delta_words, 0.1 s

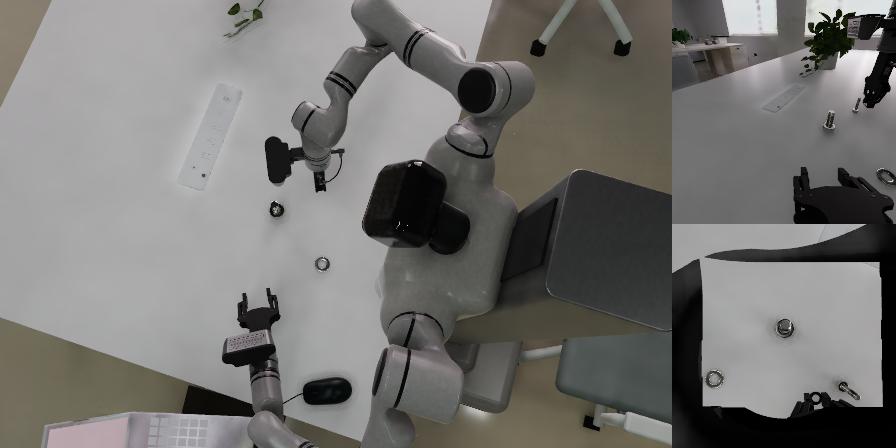R -39 1207 400, -1 100 -1, -13 0 99, 18. L -175 1194 122, -18 54 82, 98 0 21, 47. Camera 1288, 0 97 24, 100 0 0

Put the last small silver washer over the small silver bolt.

R left 2 away 57 cw 13 close 14 L right 0 tipaway 0 open 1
